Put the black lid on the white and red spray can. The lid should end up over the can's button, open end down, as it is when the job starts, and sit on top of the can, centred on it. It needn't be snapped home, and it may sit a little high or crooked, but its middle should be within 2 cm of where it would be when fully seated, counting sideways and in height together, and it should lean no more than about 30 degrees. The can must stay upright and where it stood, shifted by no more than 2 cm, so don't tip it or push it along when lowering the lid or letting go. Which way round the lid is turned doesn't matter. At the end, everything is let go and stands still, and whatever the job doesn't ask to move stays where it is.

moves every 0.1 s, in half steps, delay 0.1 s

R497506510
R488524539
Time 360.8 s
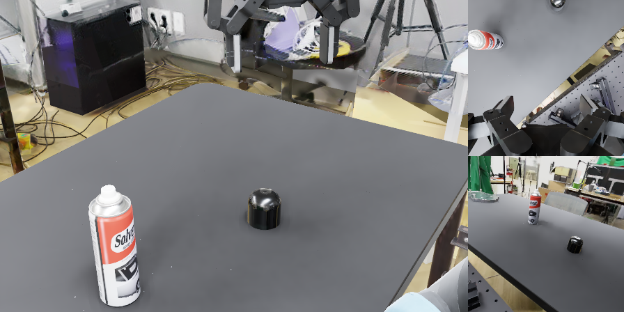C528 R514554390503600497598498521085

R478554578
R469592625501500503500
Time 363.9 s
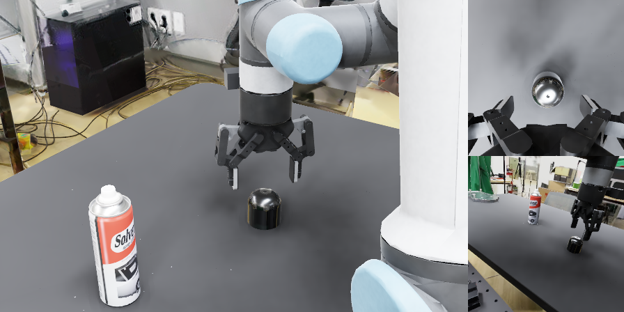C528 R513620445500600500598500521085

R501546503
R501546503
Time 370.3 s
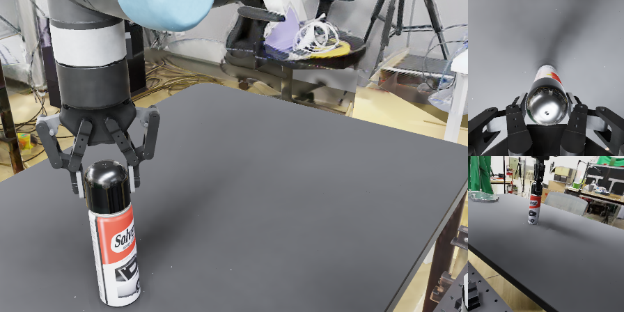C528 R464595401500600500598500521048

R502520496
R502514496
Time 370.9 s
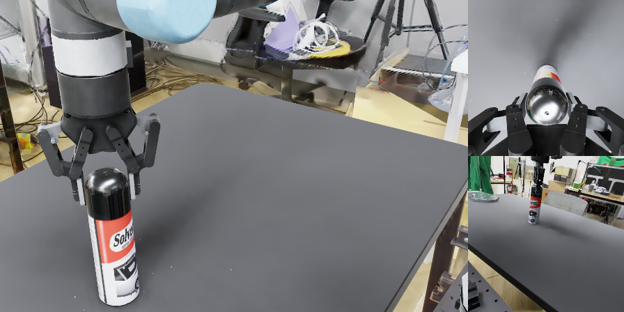C528 R464598401500600500598500521048

R504498497500500500537
R504494495498500499537
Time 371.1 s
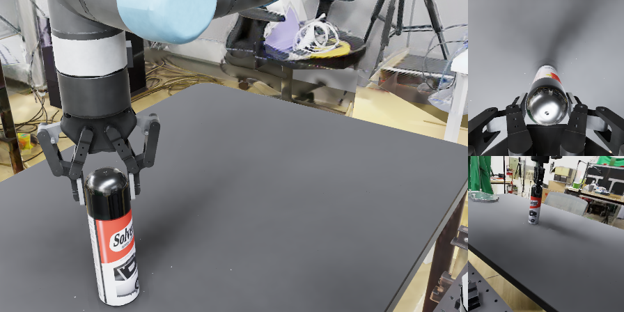C528 R464598401500600500598500521048

R504492495498500499537
R504468497498500499536
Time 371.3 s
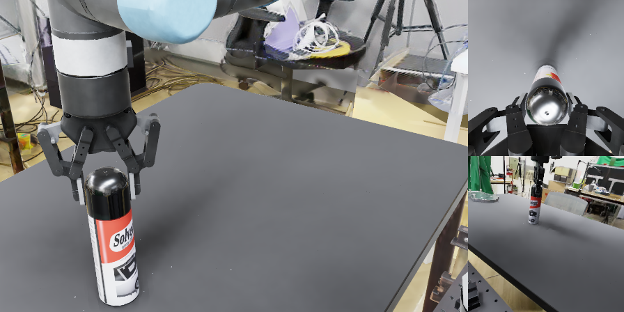C528 R464598401500600500598500521056

R501444498500500500521
R500416500500500500507
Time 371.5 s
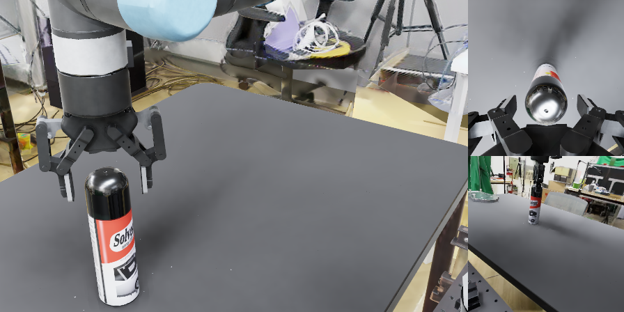C528 R464597401500600499598500521081

R500396500
R500400500
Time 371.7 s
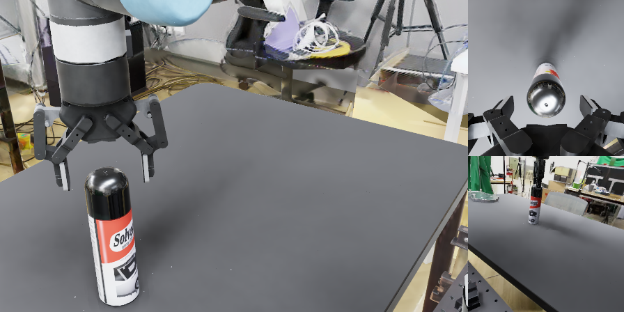C528 R464593401500600499598500521085

R500410500
R500436500
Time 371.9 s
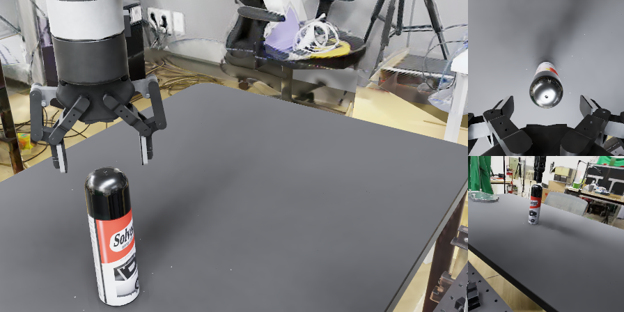C528 R464588401500600499598500521085

R500458500
R500474500
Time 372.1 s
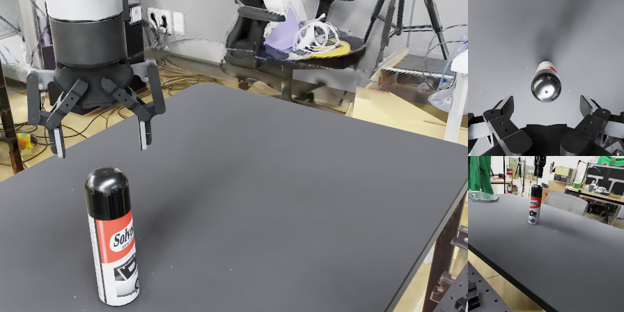C528 R464583401500600499598500521085

R500484500
R499488502
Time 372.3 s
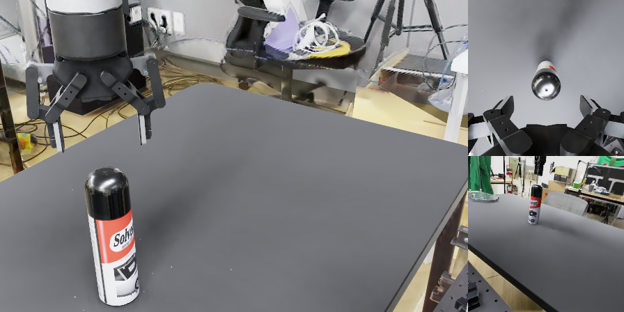C528 R464582401500600499598500521085

R499492502
R499496502
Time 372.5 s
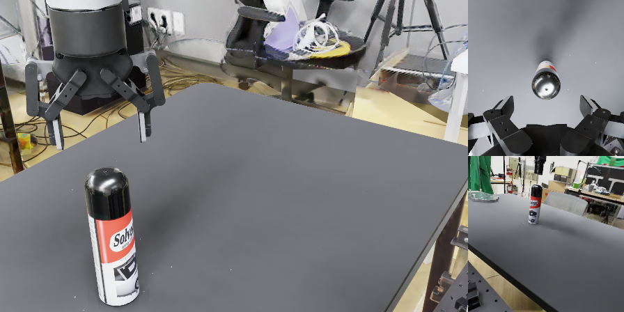C528 R464581401500600499598500521085

hold
hold
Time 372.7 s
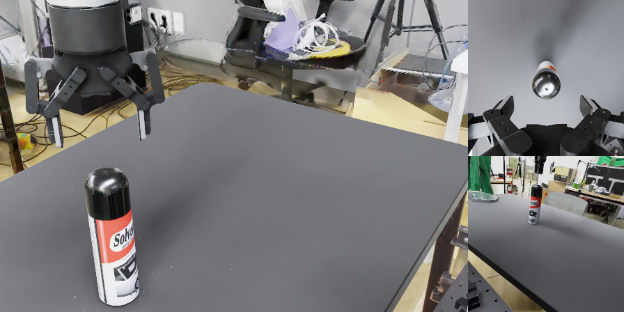C528 R464580401500600499598500521085

hold
hold
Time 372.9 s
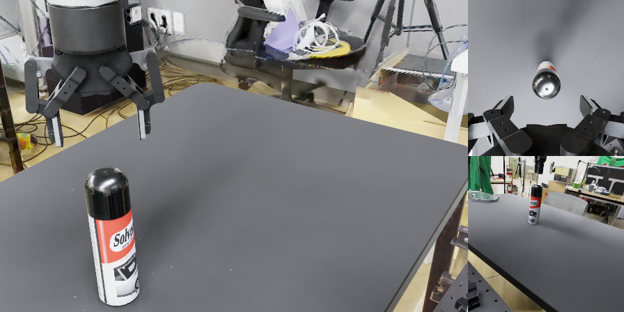C528 R464580401500600499598500521085

hold
hold
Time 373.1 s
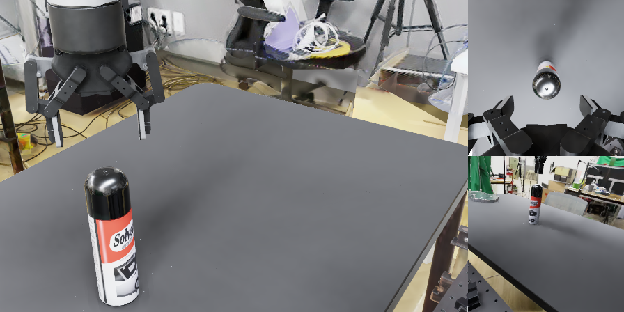C528 R464580401500600499598500521085

hold
hold
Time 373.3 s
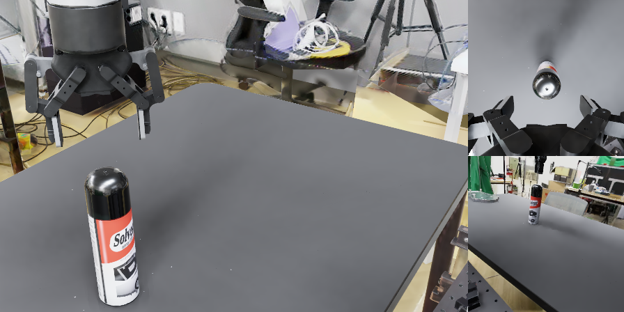C528 R464580401500600500598500521085

hold
hold
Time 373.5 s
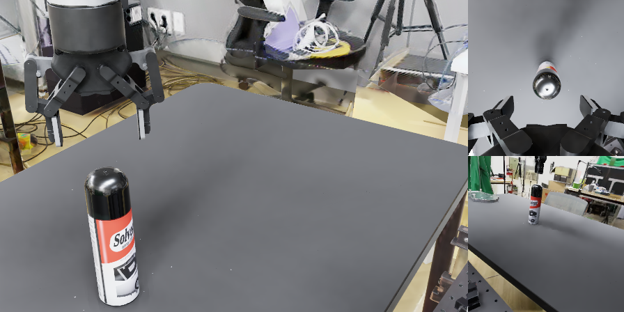C528 R464580401500600500598500521085

hold
hold
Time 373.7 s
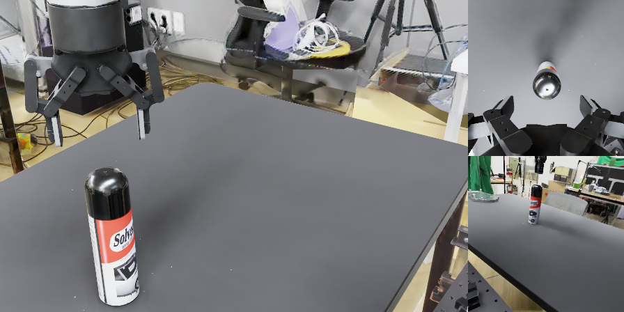C528 R464580401500600500598500521085

hold
hold
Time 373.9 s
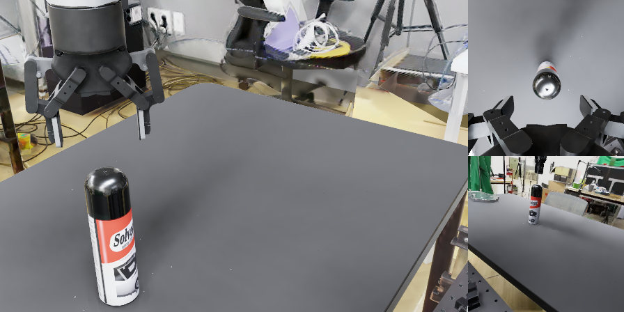C528 R464580401500600500598500521085

done
